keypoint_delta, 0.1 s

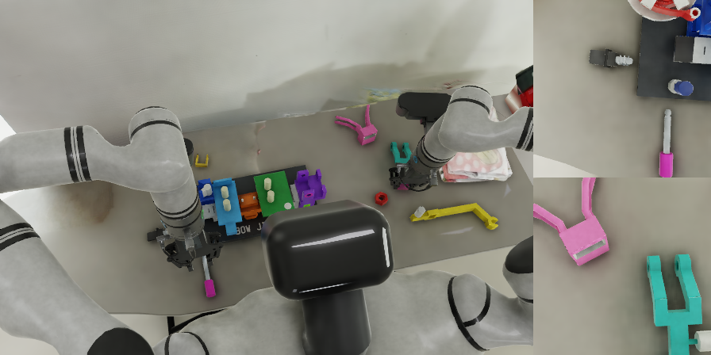R 291 853 446, 1 98 18, 100 0 -5, 24. L -114 745 242, 2 100 -8, 96 0 28, 27. Camera 870, 0 88 48, 100 0 0

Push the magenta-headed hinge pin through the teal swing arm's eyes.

R500500500524500499476500501 L503501493505500500496500500
